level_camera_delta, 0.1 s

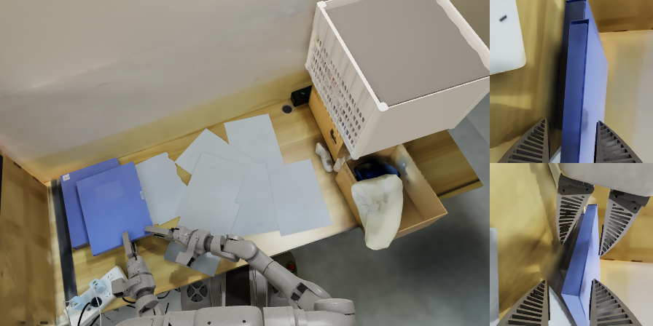R -375 1378 370, -92 29 26, -28 -96 8, 56. L -460 1376 337, -42 35 84, -16 -94 31, 61. Camera 1428, -2 90 43, 100 2 0

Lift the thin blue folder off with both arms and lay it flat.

R492500503500500500499 L495501508500500501501
